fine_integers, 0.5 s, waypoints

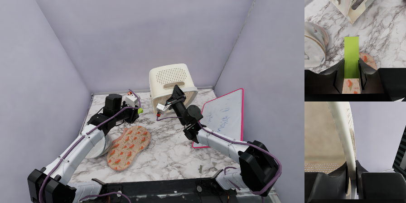R 415 -118 362, 89 35 28, -30 0 96, 12. L 349 106 235, 61 -57 -55, -67 -74 1, 26. Camera -66 15 822, 65 -1 -76, -5 -100 -3
41513,-11807,36157,7550,12552,15420,1197,34901,10630,23485,23279,-8919,12484,2624

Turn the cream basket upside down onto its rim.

32656,-12786,30517,6647,11679,15161,0,38307,11138,26487,23401,-9023,12250,0
